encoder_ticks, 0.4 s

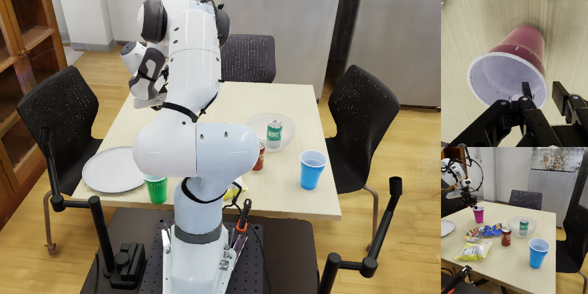R joints 8 46 16 -96 -58 139 62, 675 209 113, 32 -29 -90, 6 96 -29, 30. Camera -620 -103 919, 80 7 -60, 9 -100 0
2138,2575,2229,954,1385,3634,2758,30

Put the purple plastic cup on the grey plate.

2138,2577,2226,952,1382,3643,2763,7
